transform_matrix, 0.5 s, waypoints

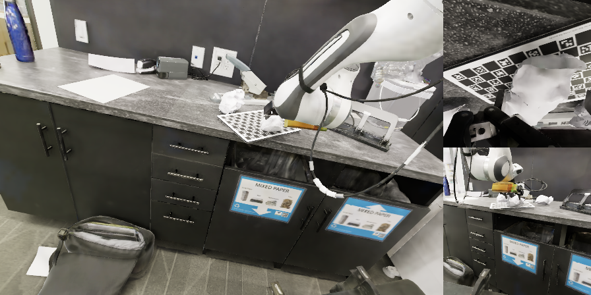R 718 -31 66, 64 -3 -76, 5 100 0, 88. Camera 35 370 368, 81 -25 -53, -18 -97 19
matrix: -0.763 0.052 0.644 0.718 0.040 0.999 -0.033 -0.031 -0.645 0.001 -0.764 0.066; gripper: 0.088

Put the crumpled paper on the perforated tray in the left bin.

matrix: -0.751 0.048 0.658 0.750 0.033 0.999 -0.035 -0.032 -0.659 -0.004 -0.752 0.037
